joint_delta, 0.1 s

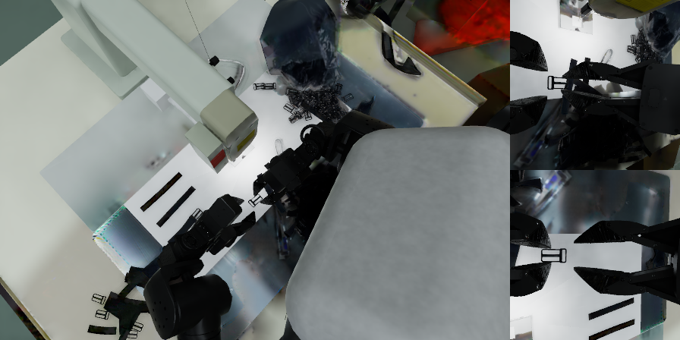R joints 14 -30 27 -132 35 37 66, 261 -50 87, 13 57 -81, 99 -8 9, 18. L joints 4 29 -32 -126 -27 38 -70, 264 -2 103, -4 -66 -75, -100 6 0, 33. Camera 176 59 916, 17 -18 -97, -72 -69 0

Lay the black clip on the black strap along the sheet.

R500500500500500500500482 L497494494509499497504501
